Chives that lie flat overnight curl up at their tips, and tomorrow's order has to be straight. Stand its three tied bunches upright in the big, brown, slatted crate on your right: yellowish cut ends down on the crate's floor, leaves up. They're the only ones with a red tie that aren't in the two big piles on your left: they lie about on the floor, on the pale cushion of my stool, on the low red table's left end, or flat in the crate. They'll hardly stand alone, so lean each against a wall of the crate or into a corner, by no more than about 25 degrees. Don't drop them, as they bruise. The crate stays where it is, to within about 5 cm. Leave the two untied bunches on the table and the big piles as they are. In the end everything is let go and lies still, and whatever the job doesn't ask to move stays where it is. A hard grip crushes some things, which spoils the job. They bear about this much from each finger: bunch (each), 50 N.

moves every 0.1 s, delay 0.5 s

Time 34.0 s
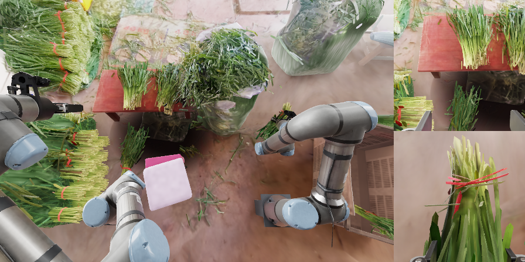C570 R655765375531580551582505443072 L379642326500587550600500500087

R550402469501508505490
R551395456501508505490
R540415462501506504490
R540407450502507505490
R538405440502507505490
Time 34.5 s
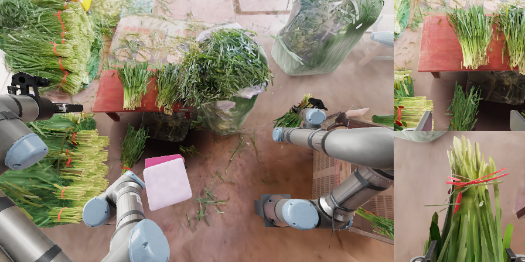C570 R671737373530582549576510436072 L379642326500587550600500500087

R536400429502508505490
R527421441502506504490
R522424437502506504490
R516431437502506503490
R513436438502506503490
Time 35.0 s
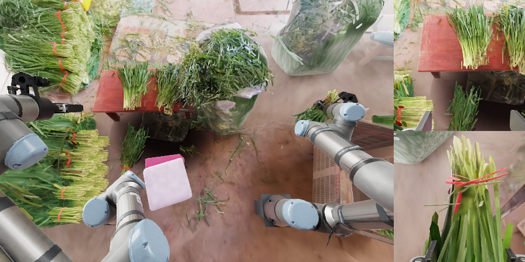C570 R686706359530583548570515430072 L379642326500587550600500500087

R509445443502505503490
R506458456501504502490
R503473471
R501484483
R500491492
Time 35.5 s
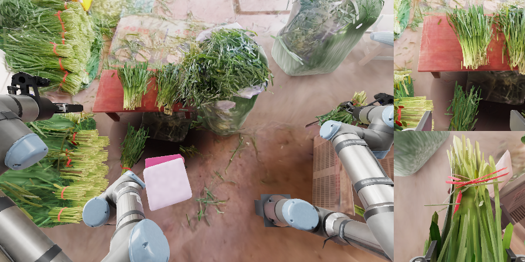C570 R693683340530583547565519426072 L379642326500587550600500500087

R500496497
R500497499
hold
hold
R506503500499502503490
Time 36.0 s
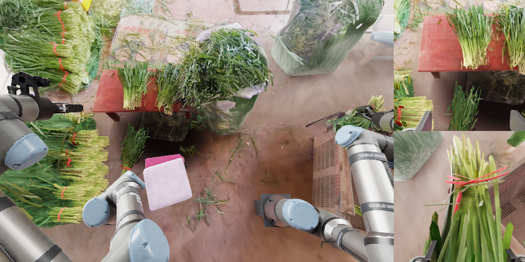C570 R694675331530583547562520425072 L379642326500587550600500500087

R520512497497510512490
R542526492495521524490
R566541482492535539490
R589554469491549551490
R606562453492560561490
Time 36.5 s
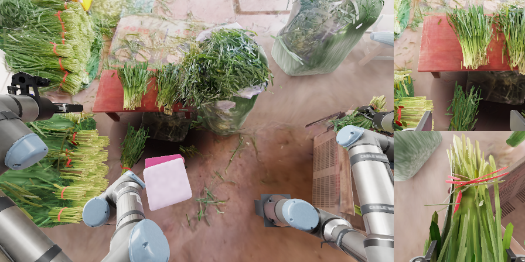C570 R694674330529583547562521424072 L379642326500587550600500500087

R586551459494549549490
R590552448496553551490
R587549441497554550490
R584546437498553548490
R569538444499544540490
